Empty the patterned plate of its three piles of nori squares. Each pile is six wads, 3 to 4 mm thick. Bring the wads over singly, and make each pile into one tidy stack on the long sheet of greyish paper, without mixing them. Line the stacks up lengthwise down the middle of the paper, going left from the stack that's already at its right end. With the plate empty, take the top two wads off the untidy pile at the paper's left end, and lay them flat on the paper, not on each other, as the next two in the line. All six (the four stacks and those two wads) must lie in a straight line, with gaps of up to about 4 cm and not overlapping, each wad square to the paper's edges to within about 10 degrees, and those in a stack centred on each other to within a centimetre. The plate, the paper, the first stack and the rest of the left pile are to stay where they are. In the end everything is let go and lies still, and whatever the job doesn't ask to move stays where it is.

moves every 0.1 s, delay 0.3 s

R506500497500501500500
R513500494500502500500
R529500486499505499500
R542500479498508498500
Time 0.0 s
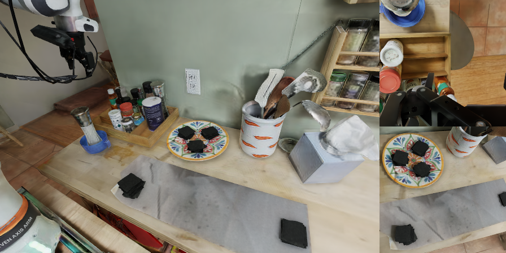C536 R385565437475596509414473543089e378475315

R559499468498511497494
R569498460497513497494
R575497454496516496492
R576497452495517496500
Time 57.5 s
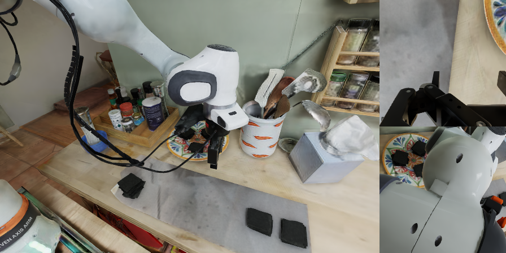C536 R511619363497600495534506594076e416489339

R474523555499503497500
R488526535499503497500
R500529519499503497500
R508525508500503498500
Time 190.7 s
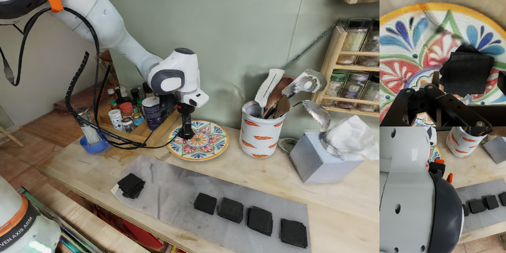C536 R488629412492599508491492599076e414495352

hold
hold
R500500501500500499460
R500501501500500499460
R500501501500500500461
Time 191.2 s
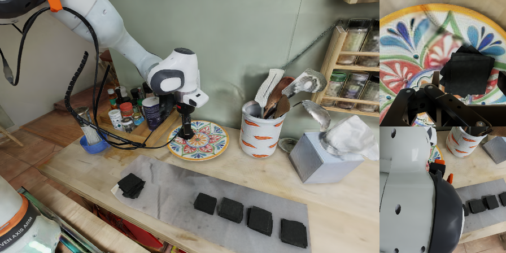C536 R488629412492599508491492599076e414495351

R500501501499500500470
R500500500499500500479
R500500500499500500488
R500498500499500500489
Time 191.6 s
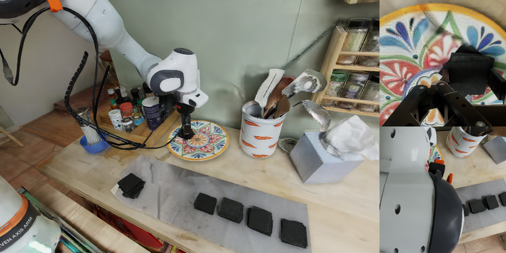C536 R488629413493599508491492599046e414495352

R501496500499500500489
R501489499499500500489
R501482498
R504471493498500499490
R506462486496501499490
R515458465495501498490
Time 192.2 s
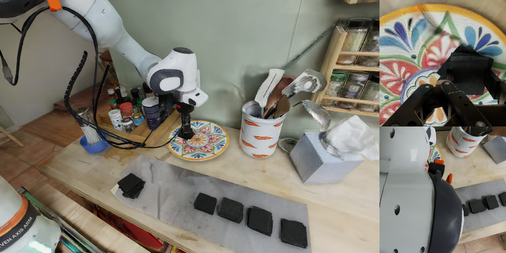C536 R488628413493599509490491599045e413494351

R523459446494502497490
R527469434494502497490
R526479431494502497490
R519488443495501498490
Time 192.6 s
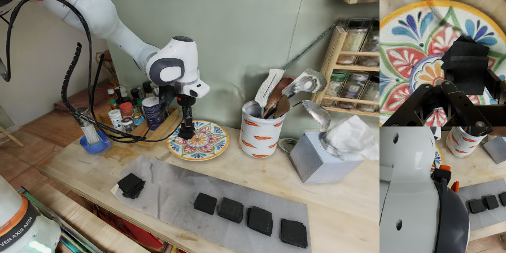C536 R493617408496600506489493599045e411490346

R513494457496499499490
R506497475497499500490
R502498487498498500490
R501499493
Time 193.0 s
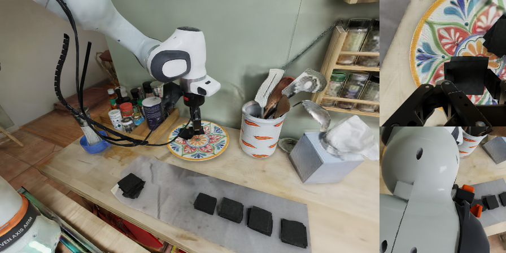C536 R500612390500600502492498600045e410487340

R501498494
R502498494
R502498495
R501498495
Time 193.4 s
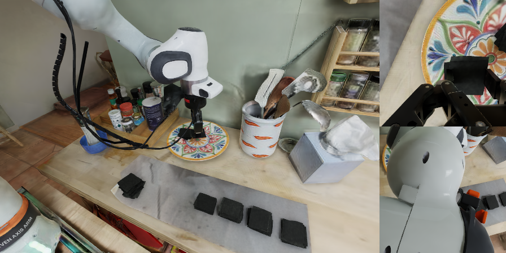C536 R500612388500600502492498600045e409486339

R501498496
R500498497
R500499498
hold
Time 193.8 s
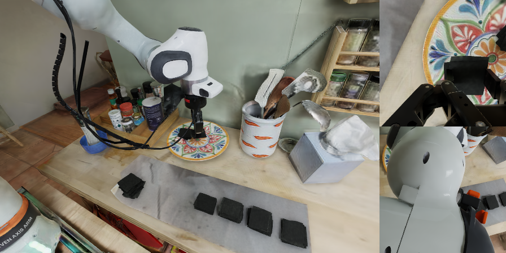C536 R501612387500600501491499600045e409486339

hold
hold
hold
hold
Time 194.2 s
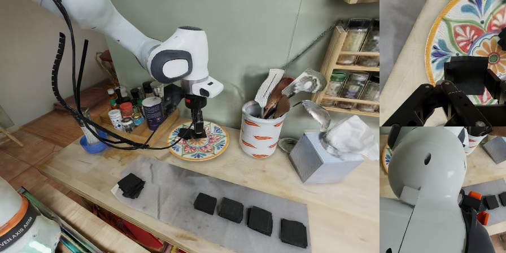C536 R500611387500600501491499600045e409486338

R501499494499502500490
R501497487499504500490
R502493471500509500490
R502490458500513500490
R501488440500518500490
R500486428500521499490
R499490421501523499490
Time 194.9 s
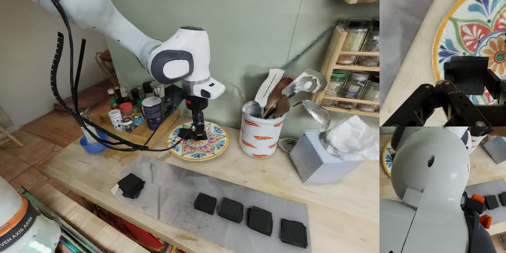C536 R502610380499600500495500600045e409484335

R498494419501524499490
R498506421502523499490
R500517424501523498490
R501535439501521498490
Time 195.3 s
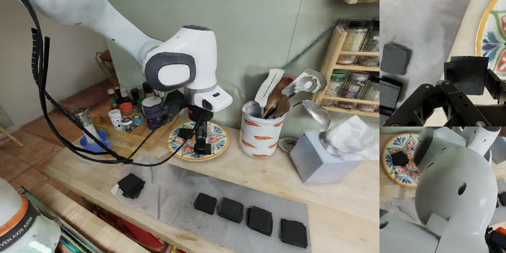C536 R503608356498600499515502599045e407481327

R502548454501519497490
R504552476501514497490
R507551489500510498490
R509543497499506498490
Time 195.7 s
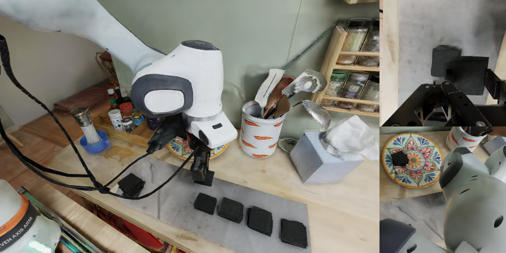C536 R501614333498600500535500594045e407480322

R510535501499503498490
R511525502500502497490
R512517502500501497490
R512510502501501497490
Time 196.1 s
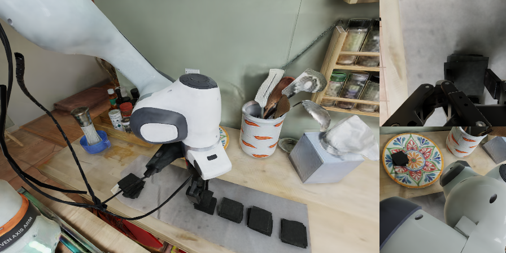C536 R500627330498600500542501591045e412483326

R512506502
R512504502501502498490
R512504502
R512504502
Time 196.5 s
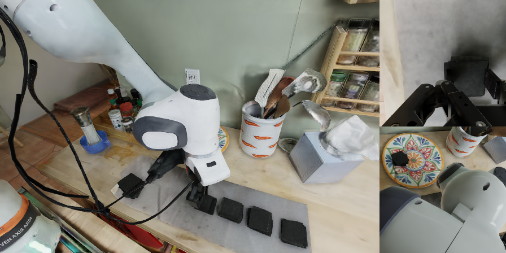C536 R500630330498600499542501591045e415485329

R510504502
R507504501500500499531
R504503500500500499531
R502501500500500499530
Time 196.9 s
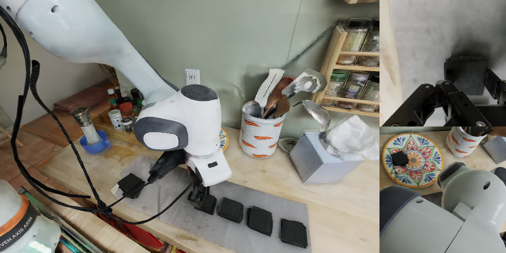C536 R502630330499600500543500590046e416486329

R500499500500500500521
R499498500500500500512
R499498500
R498498500
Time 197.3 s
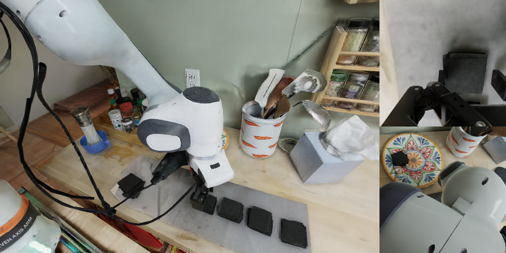C536 R503631330500600500543500590074e417487330

R498499500
R498499500
R498499500
R498499500
R498499500
R498499500
R498499500
R498499500
R498499500
R498499500
R498499500
R498499500
R498499500
R498499500
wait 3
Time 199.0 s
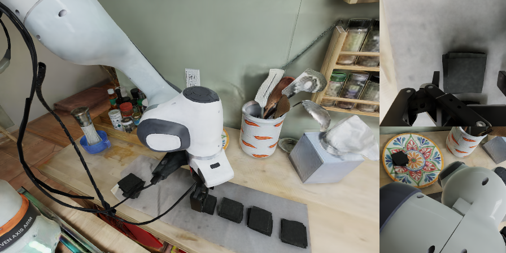C536 R503631330500600500543500590076e417486330

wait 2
R500493500
R500486501
R497476515500499500500
R494467528501499501500
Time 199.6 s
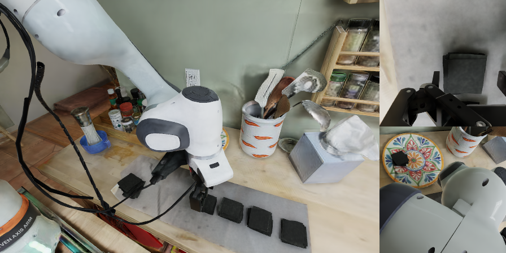C536 R503631330500600500542500591076e416486329

R489468552502496501500
R486472570502494501500
R484481581502492502500
R484489587502490502500
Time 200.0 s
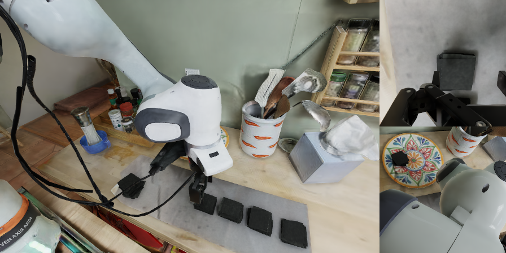C536 R501622340499600501538500592076e411483328

R486495588502488503500
R489499588502488503500
R491503588502488503500
R492508590502489503500
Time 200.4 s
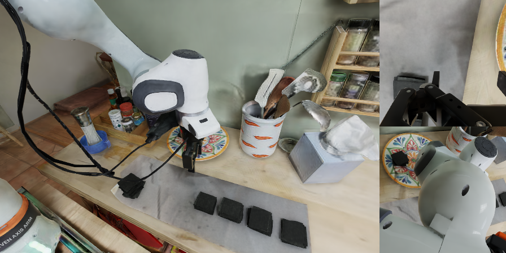C536 R495618363498600503528497596076e407482330

R492515591502490503500
R492519592502491504500
R495526582501494504500
R497532573501496503500
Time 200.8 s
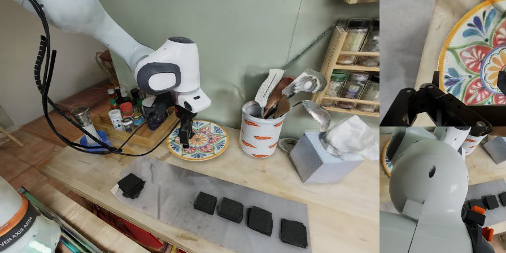C536 R490616388496600505514495599076e407484337

R502535550
R504535533
R507529519
R508522513
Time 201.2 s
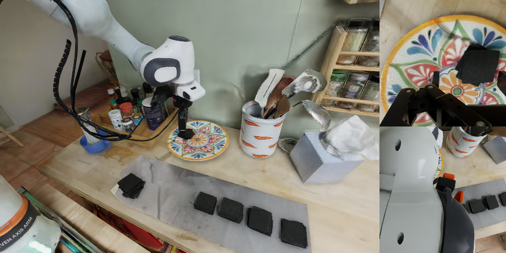C536 R486621409494600506506495600076e409490346

R507517512
R506514512
R506513511
R506512511
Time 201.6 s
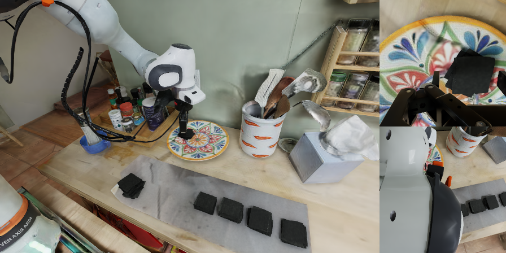C536 R486626411492600504506496600076e412493351

R506512511
R506512511
R506512511
R506513511
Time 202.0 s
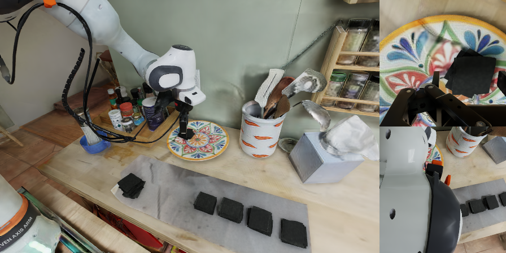C536 R486627411492600504506496600076e412494351

R505512511
R505511509
R504509508
R504507507
R504506505
R503504503
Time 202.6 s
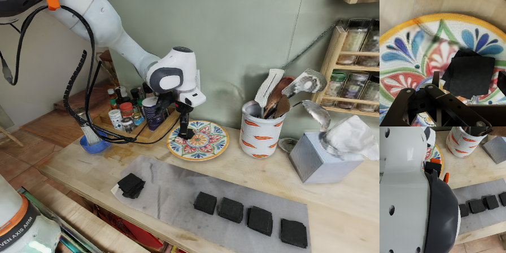C536 R487629412492600505508495600076e413495353

R501502502
hold
hold
hold
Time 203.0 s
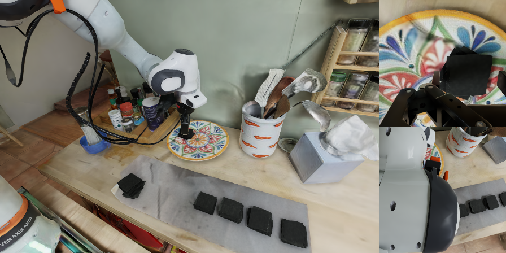C536 R488630413492600506508494600076e414496353

hold
hold
R499499499500500500460
R498499499500500500460
R498499499500500500461
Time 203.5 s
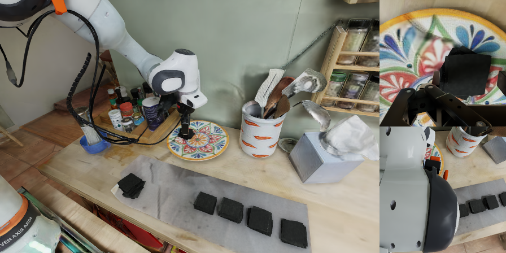C536 R488630414492599506507494600076e414497353

R498499499500500500471
R498499499500500500480
R498499499500500500484
R498497499500500500484
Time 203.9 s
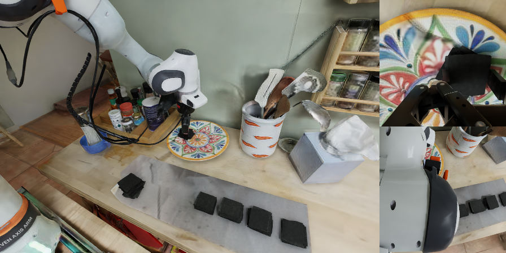C536 R488630414492599506507494600050e414497353

R498494499500500500484
R498487498
R498481498499501500490
R497469492498506499490
R496460485496511499490
R494455460494517498490
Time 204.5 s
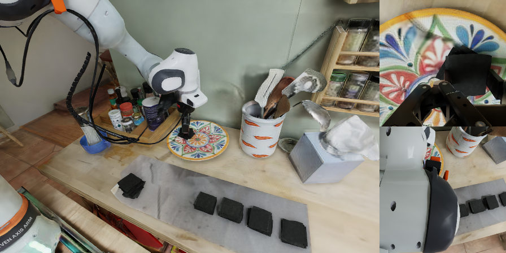C536 R488629415493599507507493599050e413495352

R491455438493520498490
R488465424493522497490
R484474419494522498490
R483484433495519498490
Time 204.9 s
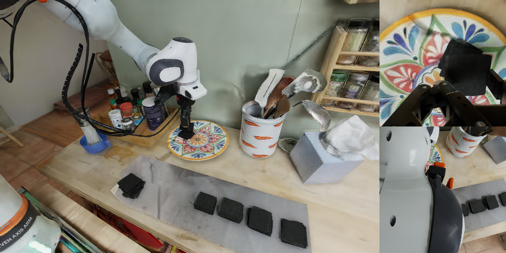C536 R490618409496600506519495598050e409490347

R484490450496515498490
R488495471497510498490
R491497485498506498490
R495498493498504498490
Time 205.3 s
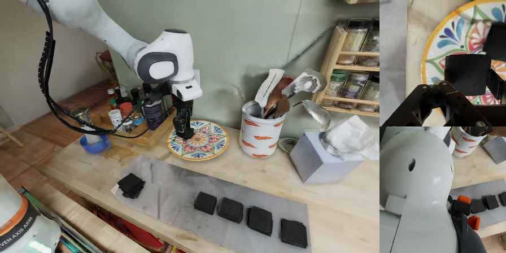C536 R488612389498600502537499593050e404483336

R498498495498503498490
R499498495498502498490
R500498495498502498490
R500498496
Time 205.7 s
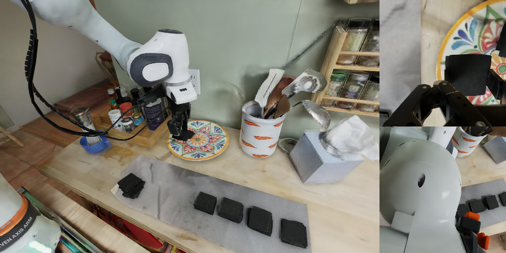C536 R485612386498600502540499592050e402481333

R499498497
R499498498
hold
hold
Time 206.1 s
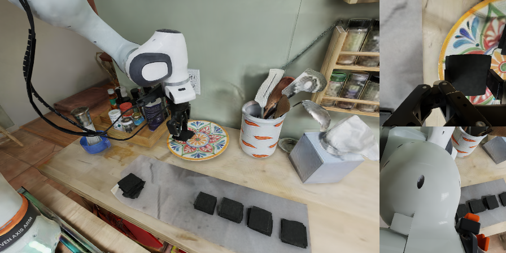C536 R486611385500600500542500591050e402481332

hold
hold
hold
R503499494
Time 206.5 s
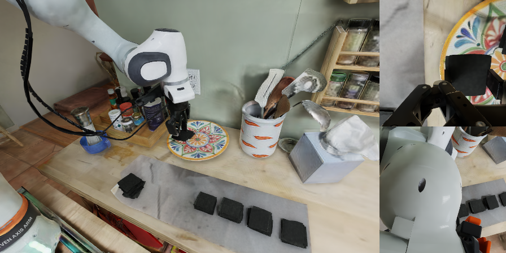C536 R485611385500600500542500591050e401480331

R505497488
R510494472
R514490458
R519488440
R522486428501497501490
R523490420501496501490
R522493418501496501490
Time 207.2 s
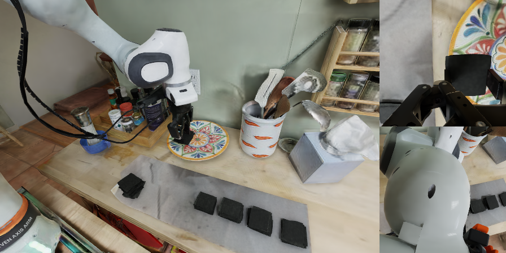C536 R490610375501600499544501590050e401480328

R521504420501496502490
R522514423501496502490
R519532437501496501490
R518547451501497500490
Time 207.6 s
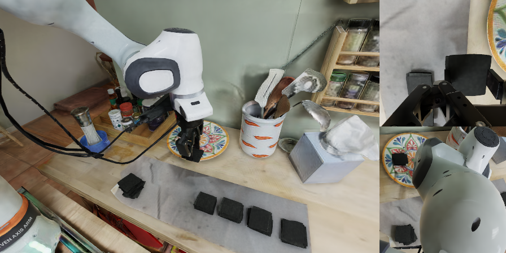C536 R498608346501600499543501590050e402478321

R514553470500497500490
R511554483499497501490
R510545494499497501490
R509536499
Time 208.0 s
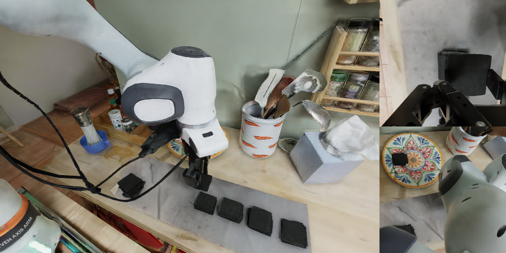C536 R500616331501600501542499591050e406480322

R510525501
R511517501
R511510501
R511506501
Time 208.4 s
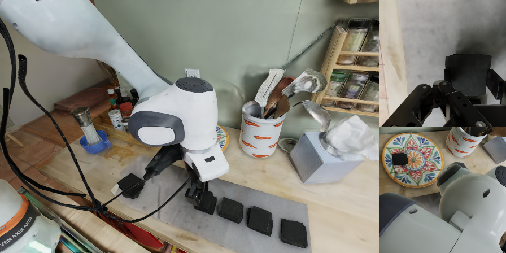C536 R500628329500600499541501591050e413484328

R510505502
R510504502
R509504502
R508504501
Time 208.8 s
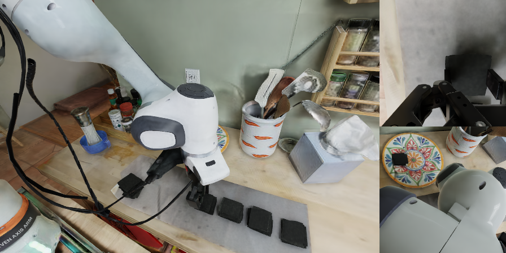C536 R500629329500600499541501591050e414485330

R506504500500499500526
R503503500500500500526
R500501501500500500526
R499500501500500500517
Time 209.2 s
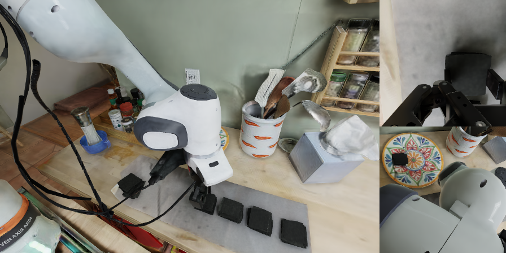C536 R503630329500600500540500592050e416486330

R499498500500500500509
R499498500
R499498500
R499498500
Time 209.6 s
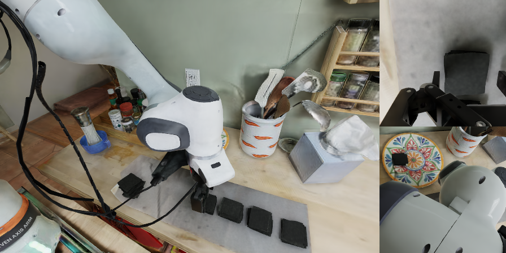C536 R503631330500600500540500592076e416486331

R499498500
R499498500
R499498500
R499498500
R499498500
R499498500
R499499500
R498499499
R498500499
R498500499
R498500499
R498500499
R498500499
R498500500
R497500500
R498500500
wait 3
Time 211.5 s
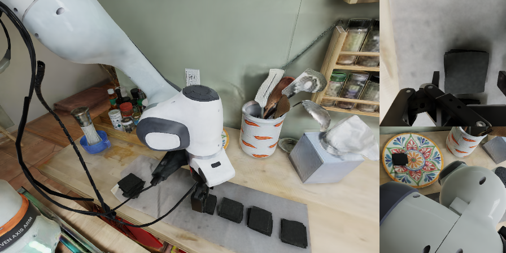C536 R503630330500600500539500592076e416486331

R499493501
R499486502
R497477516501495500500
R494469530502490500500
R490471554503479501500
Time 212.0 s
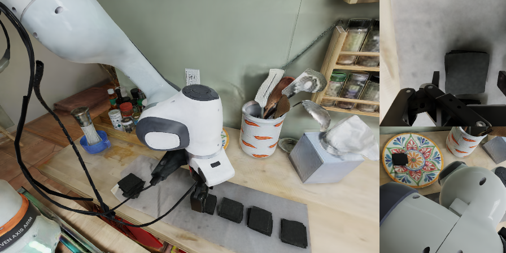C536 R503628330500600499539501592076e414485330

R486475571504471501500
R484483583504460501500
R485490588504452501500
R488496588504446501500
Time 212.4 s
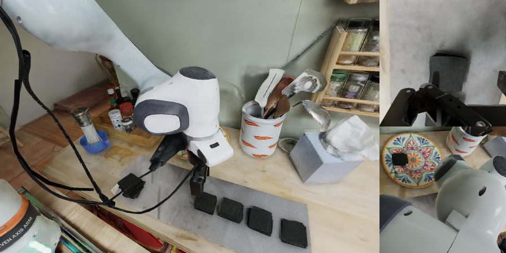C536 R499620345499600502519499598076e409483329

R490500588504443501500
R492504588504443501500
R493510590504444502500
R494516591504449502500
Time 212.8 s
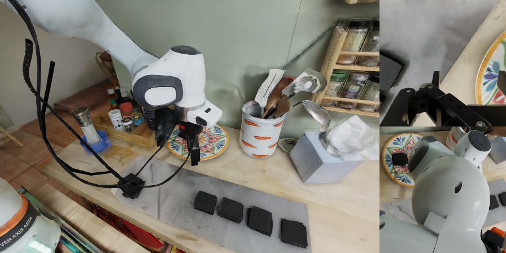C536 R493617369497600504473495596076e407482331

R494522593504453502500
R496530583504463503500
R498537573503471503500
R502539550503482503500
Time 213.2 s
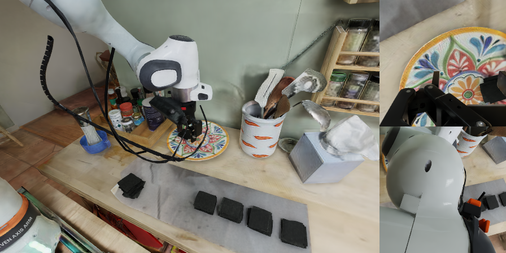C536 R488617397494600504424493565076e409486340

R505538533502490502500
R507530520502495502500
R508523515503497501500
R507517514504498501500
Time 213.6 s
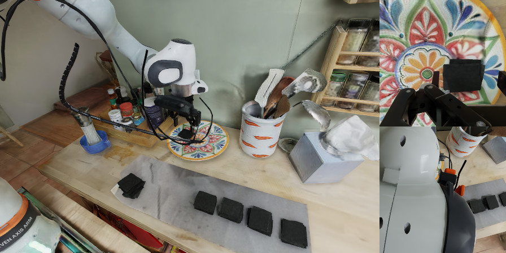C536 R486625409492600503414492550076e413492347

R506515514504499501500
R506514513504499501500
R506514513504499501500
R506514513504499501500
